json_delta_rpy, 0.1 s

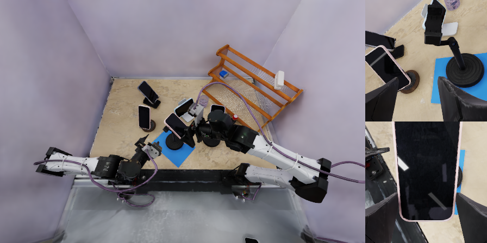R 164 -8 256, 38 80 -47, 83 -52 -21, 75. L 143 147 222, 88 -46 -16, -47 -76 -45, 52. Camera -108 12 855, 48 0 -88, 0 -100 1

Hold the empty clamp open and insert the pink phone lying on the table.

{"right": {"grip": 0.38}, "left": {"position": {"x": 1.7, "y": -2.5, "z": -0.8}, "rotation": {"roll": 0.0, "pitch": -0.4, "yaw": -0.9}}}
